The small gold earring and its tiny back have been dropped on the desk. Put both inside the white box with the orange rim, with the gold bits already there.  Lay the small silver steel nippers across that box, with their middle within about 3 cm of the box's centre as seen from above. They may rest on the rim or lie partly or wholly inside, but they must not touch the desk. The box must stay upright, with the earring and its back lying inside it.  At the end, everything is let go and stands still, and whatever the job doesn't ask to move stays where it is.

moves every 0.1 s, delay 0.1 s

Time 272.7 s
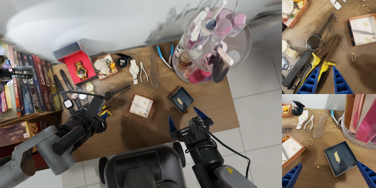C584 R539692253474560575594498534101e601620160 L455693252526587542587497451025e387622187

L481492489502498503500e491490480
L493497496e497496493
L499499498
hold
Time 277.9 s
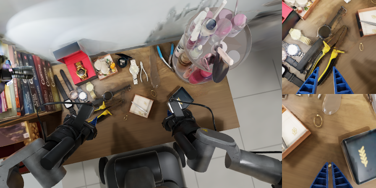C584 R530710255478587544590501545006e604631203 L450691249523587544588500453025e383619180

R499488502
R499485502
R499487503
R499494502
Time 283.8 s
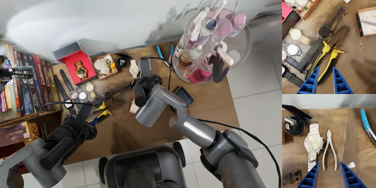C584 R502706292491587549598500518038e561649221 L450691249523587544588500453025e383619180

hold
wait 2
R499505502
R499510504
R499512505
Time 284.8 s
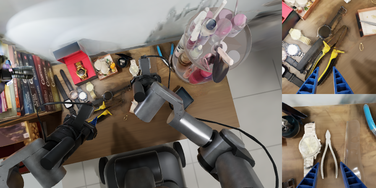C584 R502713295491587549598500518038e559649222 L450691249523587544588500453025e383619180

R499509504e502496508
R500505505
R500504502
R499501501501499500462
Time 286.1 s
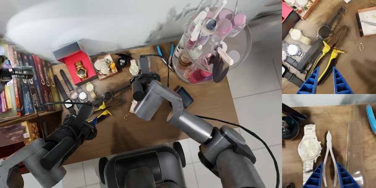C584 R501713296491587549598500518024e559648225 L450691249523587544588500453025e383619180

R500486502e505495508
R500485502
R499486501
R500492502
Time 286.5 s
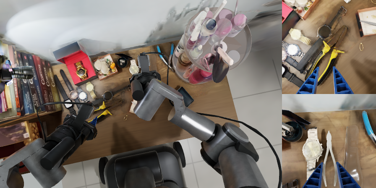C584 R501707296491587549598500518024e561647227 L450691249523587544588500453025e383619180

R500497501
hold
hold
R501499499500497500490e504499500
R502500493500489499490e515498498
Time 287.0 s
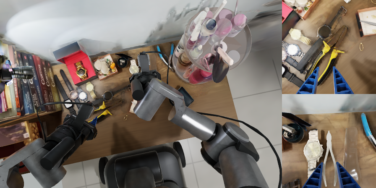C584 R501706296490587549598500519024e562646227 L450691249523587544588500453025e383619180

R503502483500480499490e528497494
R504504470500473498490e538494491
R505504459500468498490e544490488
R505502448500466499490e547487486
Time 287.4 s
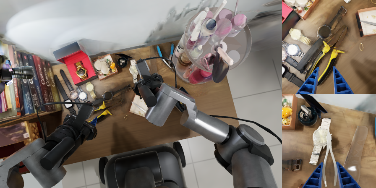C584 R501706288476587544586498550024e573644225 L450691249523587544588500453025e383619180

R506500442499467500490e545484486
R505499442498471501490e538483487
R505498452499478501490e529485489
R504498468499486501490e518490493
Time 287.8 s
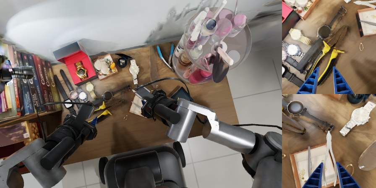C584 R502705264458587527552499585024e589638220 L450691249523587544588500453025e383619180

R502500486499495501490e507496497
R501500497
hold
hold
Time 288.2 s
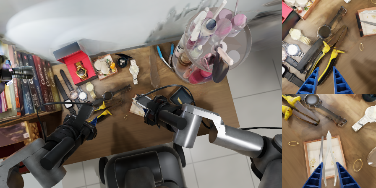C584 R503705260456586524549500587024e593636218 L450691249523587544588500453025e383619180

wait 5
R499506500
R499511500500501500490
R500512499
R500510498
R500507499
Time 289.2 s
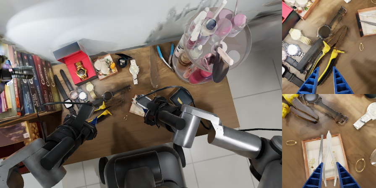C584 R503709260456586525549500587024e592637218 L450691249523587544588500453025e383619180

R499505499
R499502500500500500521
R499501500500500500521
R499500500500500500516
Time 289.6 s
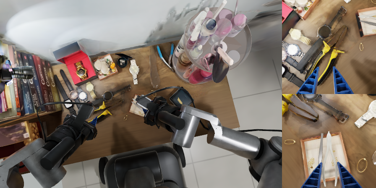C584 R503710260456586525549500587034e592638217 L450691249523587544588500453025e383619180

hold
hold
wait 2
R501497500
R501492500
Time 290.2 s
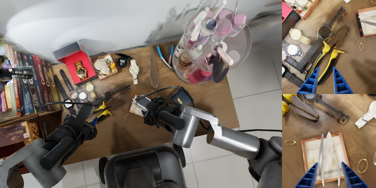C584 R503710260456586525549500587043e592638217 L450691249523587544588500453025e383619180

R500487501
R500485502
R499486503
R500486503500500500507
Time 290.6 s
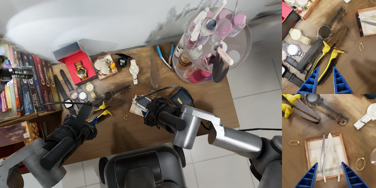C584 R503706259456587524549500587043e592637218 L450691249523587544588500453025e383619180

R500484502500500500507
R500485503
R500486503
R500485503
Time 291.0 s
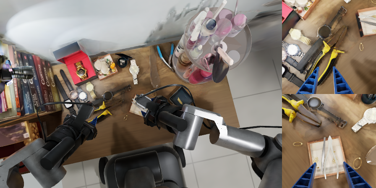C584 R503700259457587524549501587049e593635220 L450691249523587544588500453025e383619180

R499485502
R500491502
R500497502
R500499502
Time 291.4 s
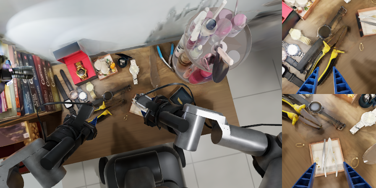C584 R503697260456587524549501587049e594634221 L450691249523587544588500453025e383619180

R500498502
R500499502
R500499502
hold
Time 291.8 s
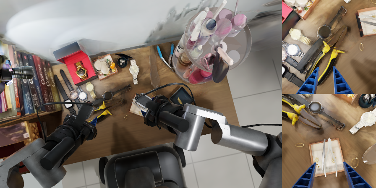C584 R503697260456587524549501587049e594634221 L450691249523587544588500453025e383619180

hold
hold
hold
hold
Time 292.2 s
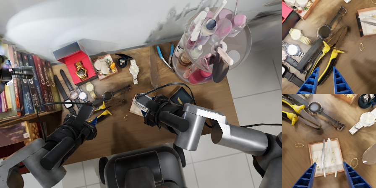C584 R503697260456587524549500587049e594634221 L450691249523587544588500453025e383619180

hold
hold
hold
hold
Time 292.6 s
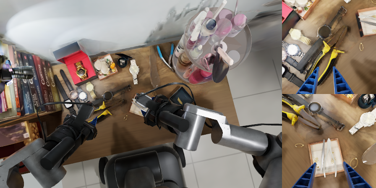C584 R503697260456587524549500587049e594634221 L450691249523587544588500453025e383619180

done
